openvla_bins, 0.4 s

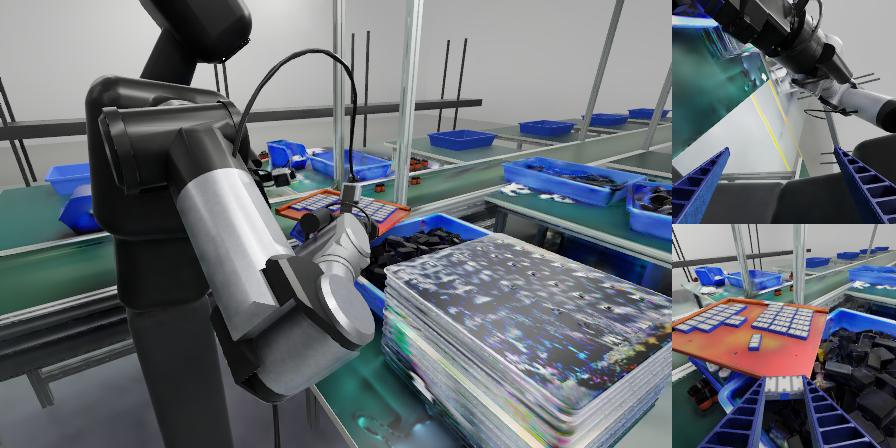R 57 0 871, 21 -20 96, 98 9 -20, 37. L -154 -11 780, 53 57 -63, -15 -67 -73, 103. Camera 556, 0 -92 -40

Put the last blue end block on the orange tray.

139 119 169 124 130 130 65 128 128 128 128 128 128 255
